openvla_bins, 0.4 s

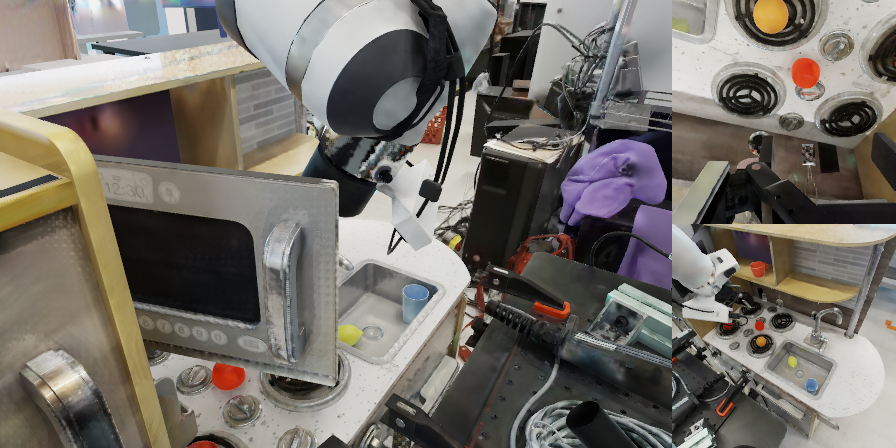R -58 49 553, -46 70 55, -25 49 -84, 72. Camera 524, 0 -88 -48

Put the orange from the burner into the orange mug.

148 153 142 124 129 115 208
